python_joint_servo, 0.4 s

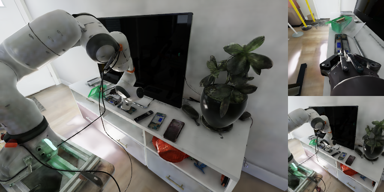R joints -39 64 29 -107 55 142 28, 552 82 25, 19 83 -53, 97 -23 -2, 10. Camera -95 -589 631, 72 44 -54, 48 -87 -8
arm.servo_j([-0.681, 1.120, 0.503, -1.872, 0.958, 2.474, 0.496])
arm.gripper.move(0.010)

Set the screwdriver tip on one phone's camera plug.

arm.servo_j([-0.681, 1.126, 0.508, -1.867, 0.959, 2.483, 0.488])
arm.gripper.move(0.000)
